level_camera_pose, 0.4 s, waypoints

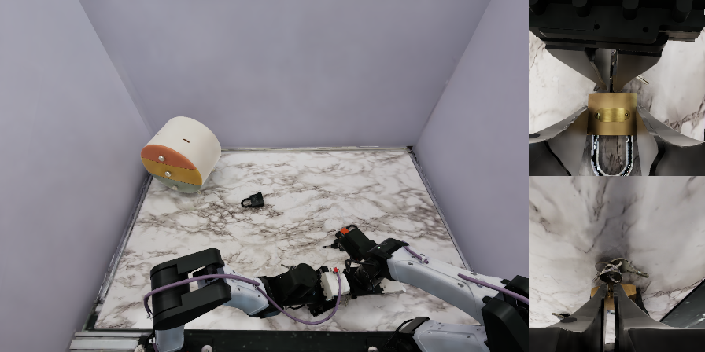R 205 804 252, -4 100 0, 9 1 -100, 8. L 163 803 245, 87 46 19, 19 4 -98, 48. Camera 824, -3 75 66, 100 3 0
R551701313496600500509501400008 L541701311587546519519504402048

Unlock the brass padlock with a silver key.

R551701313494600501508501400021 L541701311587546519520504402003
